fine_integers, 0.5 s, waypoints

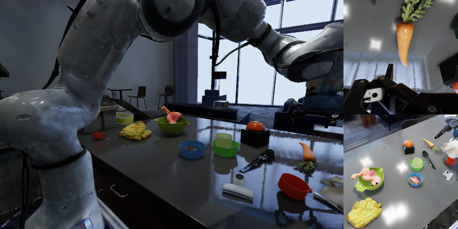R 669 -428 167, 48 12 -87, -25 97 -1, 84. Camera -110 -447 345, 73 65 -21, 67 -75 -2
66948,-42824,16668,-3386,26100,816,8420

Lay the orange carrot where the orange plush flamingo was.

67133,-43003,16602,-3407,26095,812,8420
